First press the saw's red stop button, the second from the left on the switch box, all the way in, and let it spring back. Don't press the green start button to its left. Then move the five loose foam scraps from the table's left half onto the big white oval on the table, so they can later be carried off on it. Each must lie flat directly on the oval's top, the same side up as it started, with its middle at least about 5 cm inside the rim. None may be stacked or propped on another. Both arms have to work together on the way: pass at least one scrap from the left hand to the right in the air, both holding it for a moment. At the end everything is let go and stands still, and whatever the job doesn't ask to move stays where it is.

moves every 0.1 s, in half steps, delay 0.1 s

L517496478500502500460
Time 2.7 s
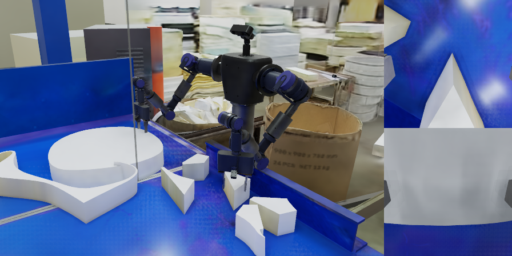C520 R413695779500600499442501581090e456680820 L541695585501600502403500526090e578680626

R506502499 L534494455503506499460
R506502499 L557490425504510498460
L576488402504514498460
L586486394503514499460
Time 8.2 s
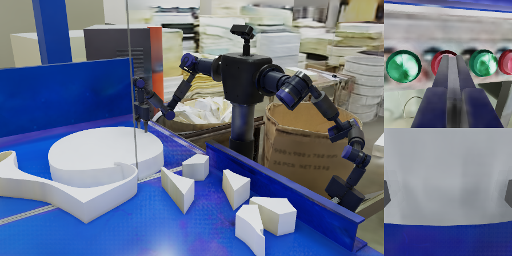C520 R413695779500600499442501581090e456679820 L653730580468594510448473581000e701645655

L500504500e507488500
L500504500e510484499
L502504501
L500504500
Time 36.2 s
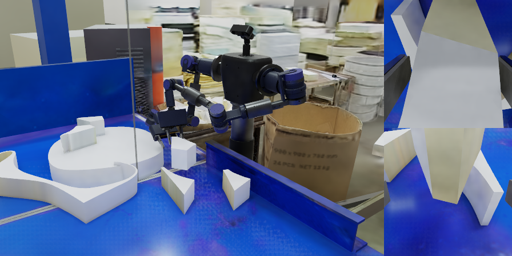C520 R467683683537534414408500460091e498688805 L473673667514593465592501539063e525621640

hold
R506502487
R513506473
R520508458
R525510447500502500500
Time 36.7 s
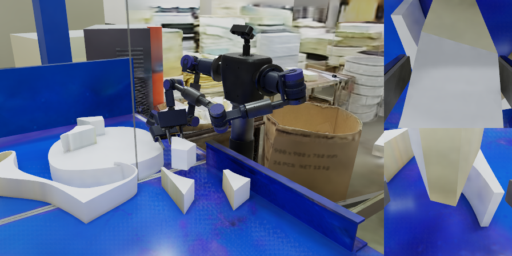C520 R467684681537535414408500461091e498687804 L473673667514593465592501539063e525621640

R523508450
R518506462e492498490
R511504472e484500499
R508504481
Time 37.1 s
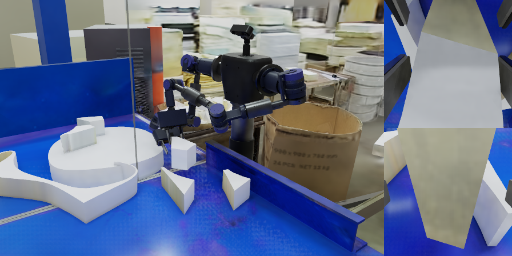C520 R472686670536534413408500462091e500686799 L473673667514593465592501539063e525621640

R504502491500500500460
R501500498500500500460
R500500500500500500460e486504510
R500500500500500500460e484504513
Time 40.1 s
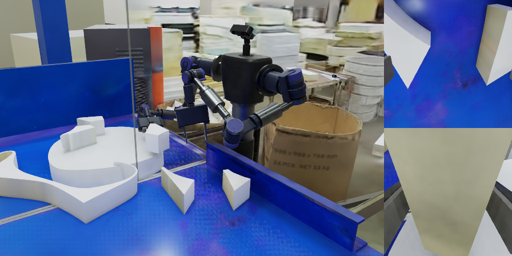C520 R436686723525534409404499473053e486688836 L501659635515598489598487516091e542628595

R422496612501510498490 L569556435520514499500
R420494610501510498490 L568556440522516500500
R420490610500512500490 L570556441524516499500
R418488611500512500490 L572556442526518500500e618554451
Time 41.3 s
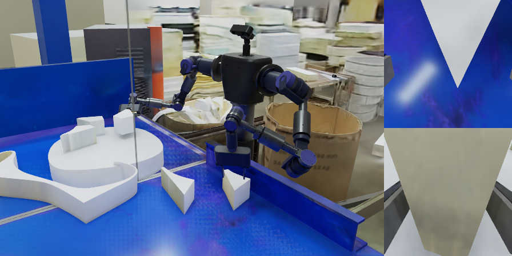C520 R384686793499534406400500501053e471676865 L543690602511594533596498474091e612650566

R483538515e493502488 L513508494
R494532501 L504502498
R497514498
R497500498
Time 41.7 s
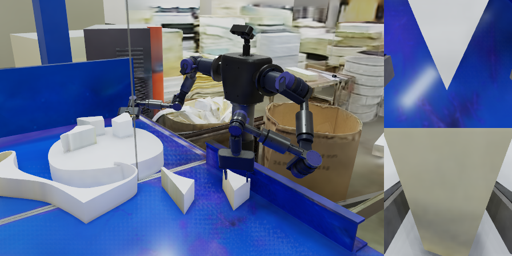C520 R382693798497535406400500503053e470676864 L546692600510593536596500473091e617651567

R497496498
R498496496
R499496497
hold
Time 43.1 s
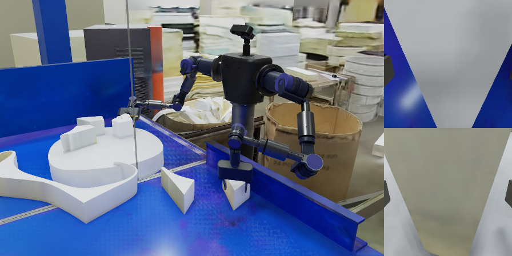C520 R382694797497535406400500503091e470676864 L546710607510593536596500472091e622658573

L500514500
hold
hold
hold
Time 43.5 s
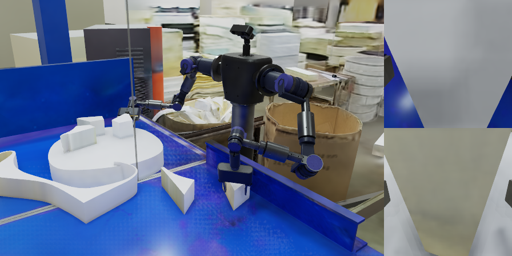C520 R382694797497535406400500503091e470676864 L546713607510593536596500473091e622659574

R500496529 L500500500498500499460
R502492556 L500500500498500499460
R505490580 L500500500500500500460
R508486594502498501500 L500500500500500500460
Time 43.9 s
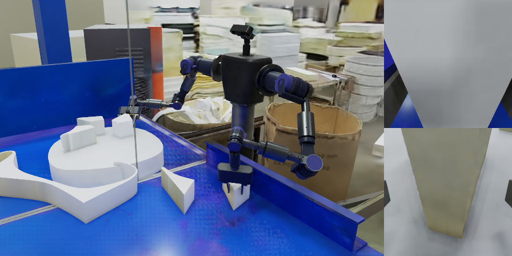C520 R382692805497534406400500503091e470674868 L546713607510593536596500473052e622659574

R533484570509494501500 L500500500500500500460
R559480538515490503500 L500500500500500500460
R589478492521484504500 L500502500500500500460
R610476460524478504500
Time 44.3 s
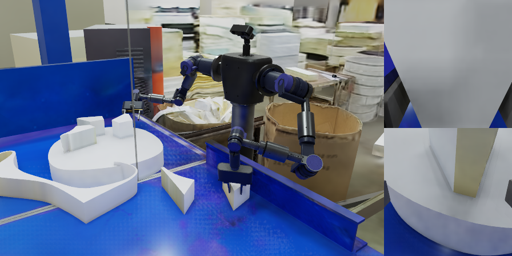C520 R391688816502542409400498497091e473670877 L546713607510593536596500473048e622659574

R608476434524476504500e530514494 L500484500
R599476419523476505500e511516479 L500468500
R585474400520476506500 L492448504
R571472391518476505500 L485436509
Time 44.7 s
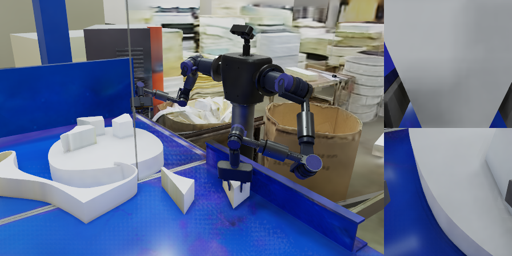C520 R411683804514555418402497481091e479672877 L546710607510593536596500473048e621659574

R560470384516476508500 L462434521e438506507
R551470375513478509500 L445436533500498500490e414510515
R542470374512480508500e420514418 L430446545
R537468371512480508500e413510400 L423454548500496500490
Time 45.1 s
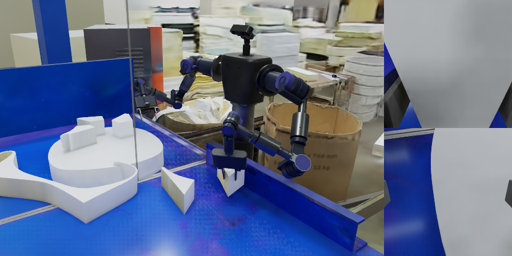C520 R425677779525566429406498465091e469674869 L539696611510593536597500474048e609659574

R538470369510482507500 L423460552500494500490
R538468369509482508500 L420462553502494501490
R543468373509484508500 L422466554502492501490
R545462369507484507500 L424466558499490502490e413498546
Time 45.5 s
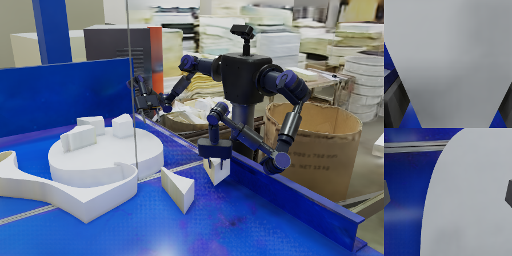C520 R435670748530574440413496451091e449674842 L521686623508592537598500479048e587658580

R553466372508484505500 L423466559499488502490e414498551
R556466374510486507500 L423468559500486500490
R558468375510488507500 L422472561500486500490
R562468373508488505500 L420474560499486502490
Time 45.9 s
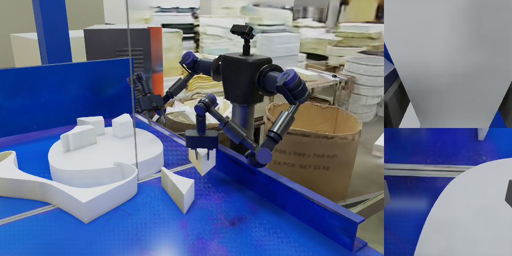C520 R446664722533580449418497443091e440669812 L505680635505593537599499489048e569656589

R561470378508488505500e512456355 L422482554499488502490
R563468374510488507500e521448356 L419486554501490503490
R559472385508492505500 L433494544502492501490
R554474396508494503500 L445500533500494500490e462490540
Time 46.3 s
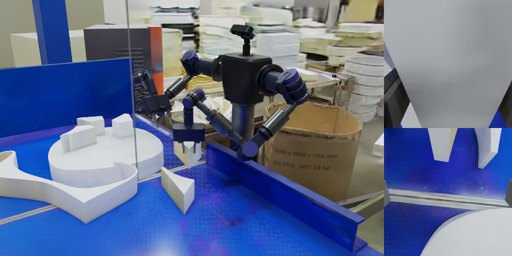C520 R458659695534584458423499436091e442660783 L488676647501593537600500498048e557652597

R539480425505494503500 L460502524e472494532
R527486448502496504500 L474504518500498500490
R513492477e520490470 L488502507
R503500495e516500487
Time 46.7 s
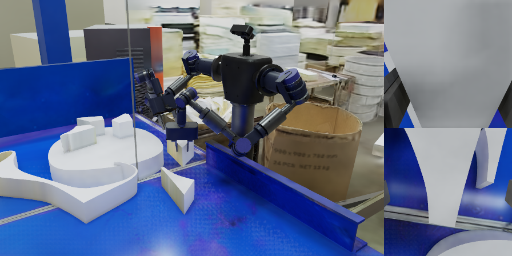C520 R466655681533586462425500434091e445652768 L481677652500593537600500501048e551650603

hold
hold
hold
R511512495500498500500
R522524493
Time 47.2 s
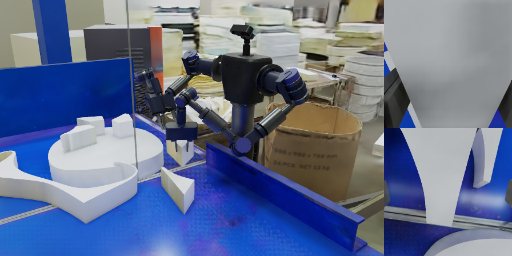C520 R466655681533587462425499434091e447653768 L480677651500593537600500501048e551650603

R515556495
R506584499
R502584501e530546531
R502570501e528536523
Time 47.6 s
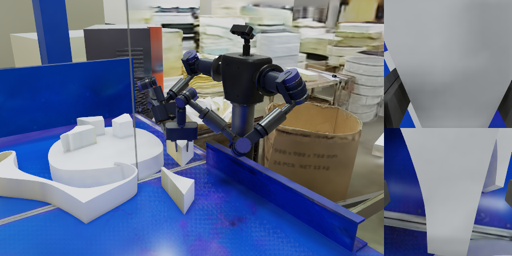C520 R469668680533587462426499433091e451659771 L480677651500593537600500501047e551650603

R503550499
R500532500
R500516500500498500460
R499506502500498500460
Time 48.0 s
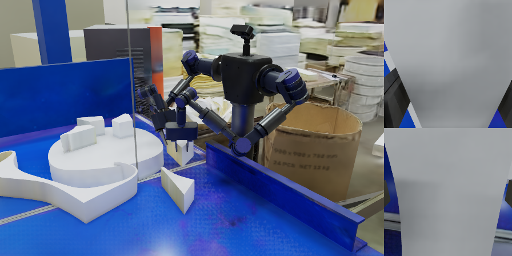C520 R469677679533587463426500433081e454664775 L480677651500593537600500501047e551650603

R500500500500500500460
R500500500500500500460
R500500500500500500460
R500500500500500500460
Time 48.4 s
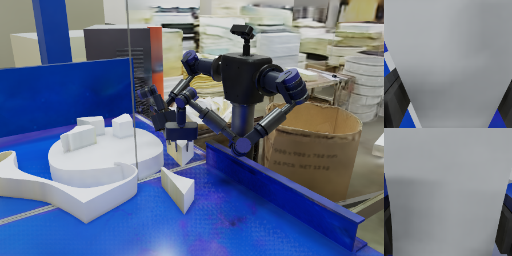C520 R469678679533586462426499433045e454664775 L480677652500593537600500501047e551650603

R500500500500500500460
hold
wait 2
L500500500500500500540
L500500500500500500540
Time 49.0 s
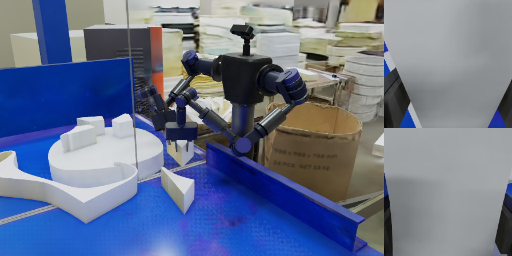C520 R469678679533586462426499433045e454664775 L480677652500593537600500501047e551650603

L500500500500500500533
L500498500500500500511
L500482500
L500464500
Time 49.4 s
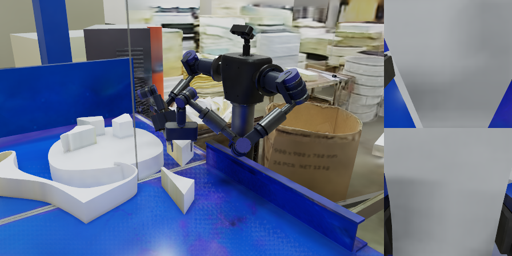C520 R469678679533586462426499433045e454664775 L480676651500593537600500501090e550649603

L499436502
L499414502
R492496523 L499416497
R484494549 L500424493
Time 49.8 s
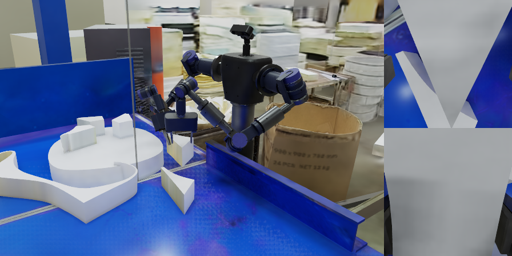C520 R469678680533587463426499433044e453665776 L480662651500593537600500502090e546643603

R470492583501502498490 L501448484497500501500
R459488610501504498490 L502466475494500501500e488480500
R446488618500508500490 L504500462493500500500e502498494
R439490618502512501490 L504528450491500499500
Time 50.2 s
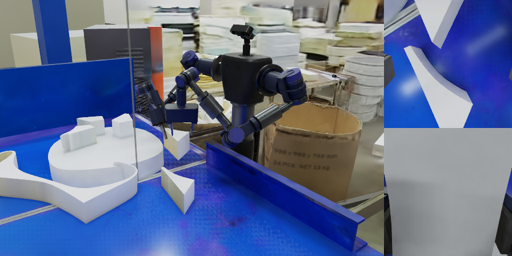C520 R462675699533586462425500434044e450668788 L481653647499594535600500501090e543637601

R430490614502516501490 L506554444488500500500
R424490608501520498490e486514579 L508574433488500500500
R413492596501526498490e487508575 L507578428489498498500
R404494588500532500490 L505574427488498500500
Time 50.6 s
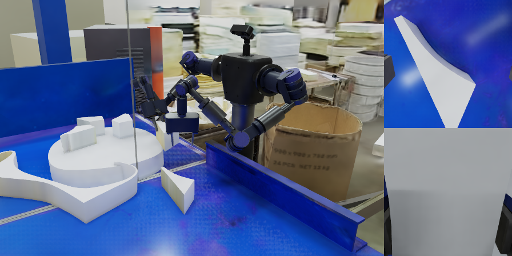C520 R449673719529586459418501442044e445671803 L481662637500596528600500501090e547640598

R391492572500540500490 L506570422488498500500
R383494557500546500490 L505566415489498498500
R379494528500552500490 L504562414491498499500
R378494504500554500490 L504558417490498501500e532516480
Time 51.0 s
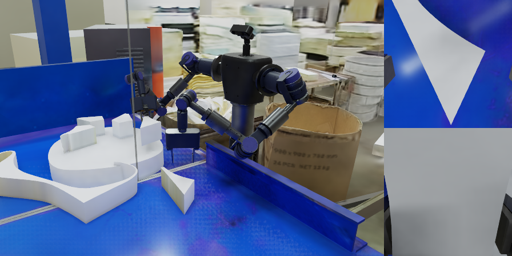C520 R423671736514586452404501473044e441671818 L482679618500598519600500502090e556645590

R381492474500554500490 L504552428493496500500e528516487
R385492456502554501490 L501544443496496499500
R391492440501552503490 L501530462
R395494434500552500490 L501520477
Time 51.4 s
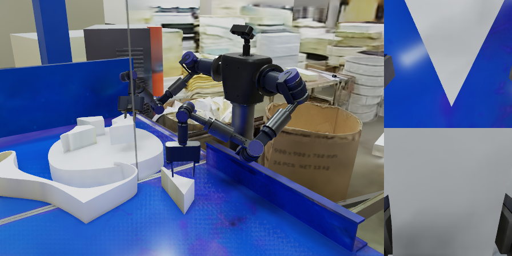C520 R397670731493587451401501516044e437667814 L483689604499599514600500504090e561647587

R398498426500550500490 L500510488
R403504422499550502490 L499502497
R411518425501546503490
R420530428502540501490
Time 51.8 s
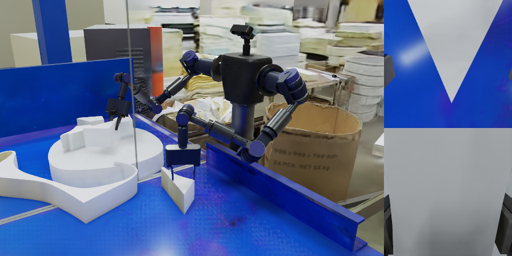C520 R375671715474587457415501552044e435662800 L483691601499599514600500505090e562647586

R446544450500526500490
R474554474500514500490e523510479
R489546488500506500490e522514493
R501536496
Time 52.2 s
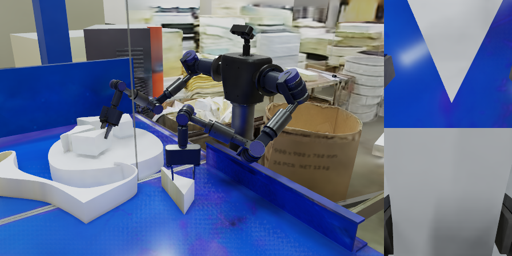C520 R365681706467587463425500567044e437660791 L483691601499599514600500505090e562647586

R500516500
R500504500
hold
hold
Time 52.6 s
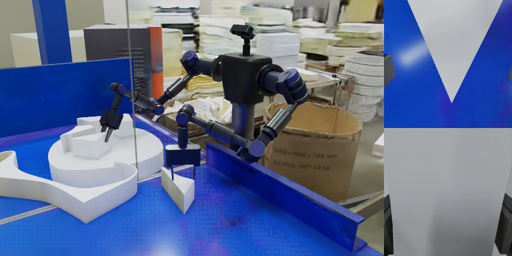C520 R365684705467587463426500567044e439662791 L483691601499599514600500504090e563648586

R500502500 L501518498499500502500
L503536495
R500500500500500500540 L507560497
R500500500500500500540 L504578498
R500500500500500500537 L503570499
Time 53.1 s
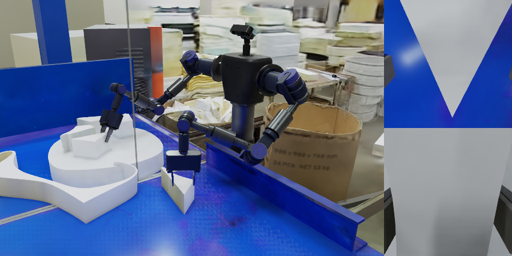C520 R365684705467587463426500567053e439662791 L483698601498599514600501504090e565650587

R500498500500500500515 L502554501
L502538501
L502526501
L500512500
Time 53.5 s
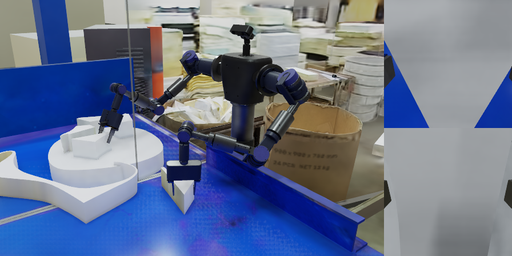C520 R365684705467587463426500567089e439662791 L483711600498599514600501505090e568654588

hold
hold
hold
R500474500 L500500500500500500460
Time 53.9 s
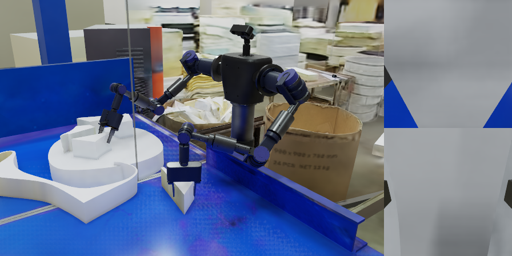C520 R365684705467587463426500567089e438661791 L483712600499599514600501505090e569655588

R500446500 L500500500500500500460
R500424500 L500500500500500500460
R502412501 L500502500500500500460
R530426498502488501500 L500502500500500500460
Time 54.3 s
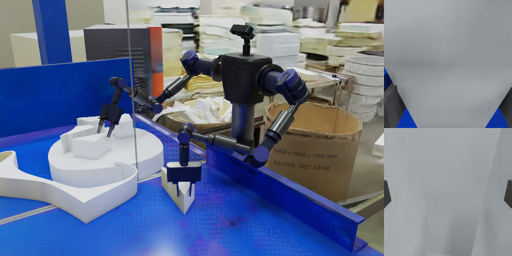C520 R366672705468587462425500566089e436657788 L483713600499599514600501505049e569655588

R561444495504478501500 L500500500500500500460
R595466493504466501500 L500500500500500500460
R621484494507458500500
R630492492507456500500 L500482500
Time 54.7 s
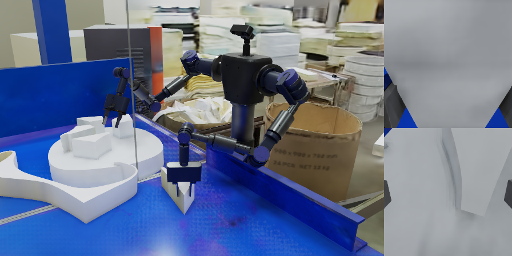C520 R380661705474588459414498551089e434655786 L483713600499599514600501505049e568654588

R629498489504454501500 L500464500
R631496486503452499500 L499440509
R630490485500452500500e534514477 L498426521
R626486480500452500500e534510470 L495428547
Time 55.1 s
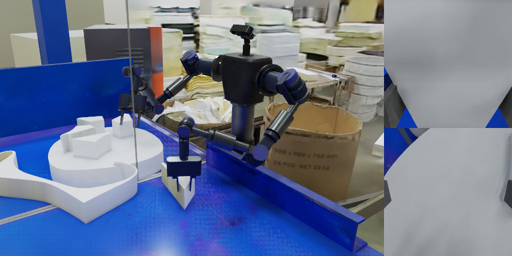C520 R405660702487589456402496522089e438658785 L483706601499599513600500504049e567653588

R626486475500452500500 L496436569499498502490
R620484466498450499500 L495442585501496503490
R618484458498450499500 L496448593
R613486445497448498500 L498446594500496500490
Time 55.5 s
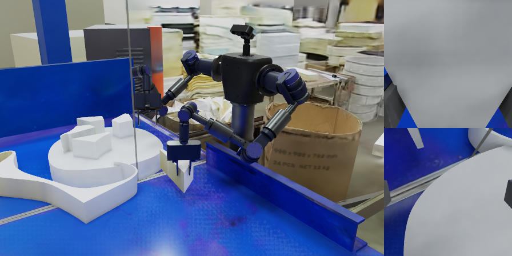C520 R435657696506589455402496479089e446659776 L483690617498599513600501508049e560651593

R602488435496448495500 L497444592500494500490e453498557
R586494427496452495500 L496452579500494500490e459498555
R568498425498458496500 L494462570500496500490
R543500445499472494500e524474456 L497476548500496500490
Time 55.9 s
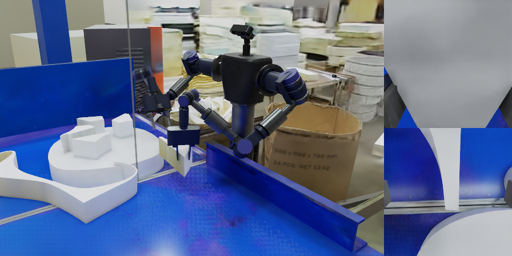C520 R455656682525588459417498445089e451654766 L482680635497599513599501512049e552651603

R526500460499482494500e522480467 L498486532
R513500480501490498500 L499494516
R503500495 L499498504
hold
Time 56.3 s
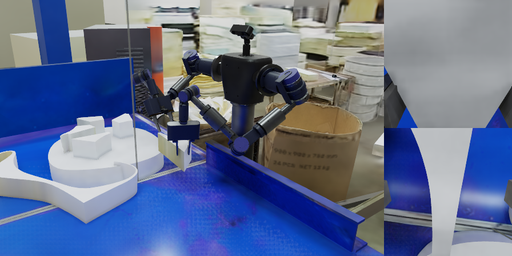C520 R461656675533587463424500435089e454651760 L482677641497599514599501513049e549650606

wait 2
R504518498
R508538496501500498500
R509566497
R508584498503500499500
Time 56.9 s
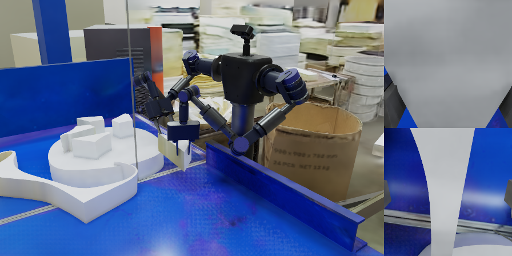C520 R462661674533587463425500434089e455653762 L482677641497599514599501513049e549650606

R504578501
R502562501
R501542503
R501530503e516514505
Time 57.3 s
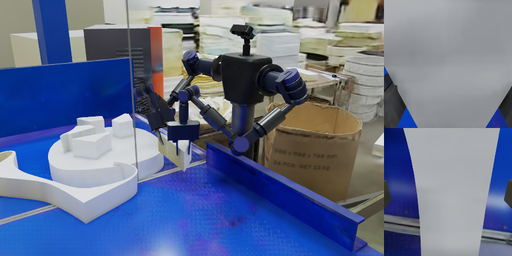C520 R464675674534587464425502434089e459660766 L482677641497599514599501513049e549650606

R500516500501500498460e514506500
R501506498501500498460
R500500500500500500460
R500500500500500500460
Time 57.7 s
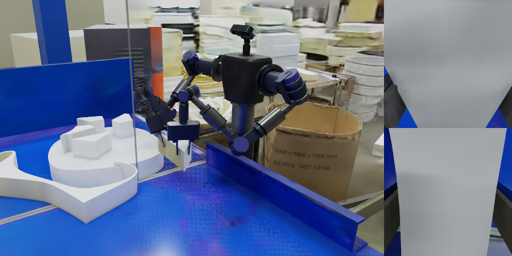C520 R462679674533587465425502434047e460662768 L482677641497599514599501513049e549650606

R500500500500500500460
R500500500500500500469
R502500501500500500469
R500500500500500500469
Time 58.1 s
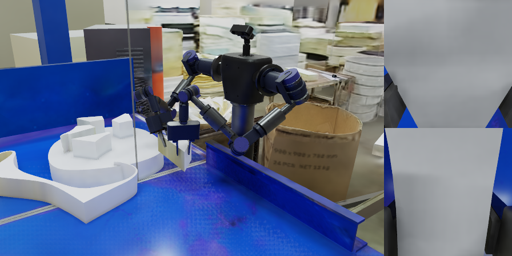C520 R462679674533587464425501434032e460662768 L482677641497599513599501514049e549650606

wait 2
L498500499500500500540
L500500500500498500540
L500498500500498500532
L500498500500500500510
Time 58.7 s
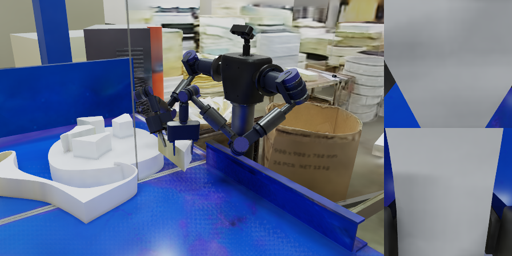C520 R462679674533587464425501434032e460662768 L482677641497599513599501514085e549650606

L500484500
R500498500 L500470500
L500448500
L500430500
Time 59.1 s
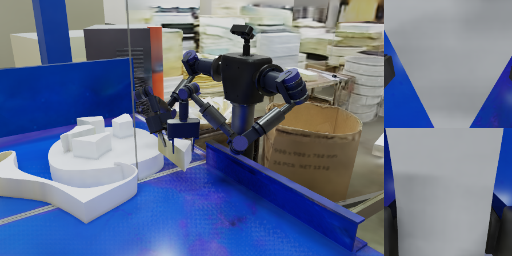C520 R462679674533587464425502434032e460662768 L482672640497599513599501514090e547648606

R491496525 L498430499
R484492549500502500490 L497438498
R473488581499506502490 L497462491500500507500
R459486607499510502490 L494480484501500513500
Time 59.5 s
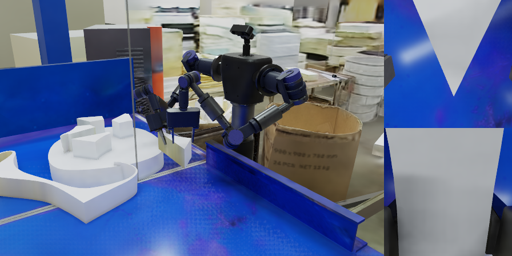C520 R461677681533587464424501435032e459664772 L482659640496599513599502513090e543642606

R448488616500512500490 L493508471501498517500
R443490620500514500490 L490528457497498522500
R439492618497514501490 L496542440492498519500
R438496617500512500490 L501546426490498515500
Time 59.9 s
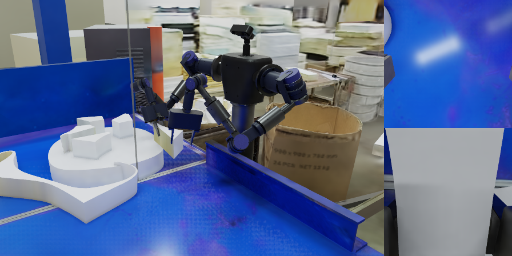C520 R450674705529587460419501442032e454670787 L480661633482598512598516514090e549645601

R434500615500514500490 L505540420488496507500
R429500611499516502490e484514578 L512532417486494500500e536514471
R415502600502524501490 L517526430491496496500e528510480
R402498587500532500490 L519526445494496494500
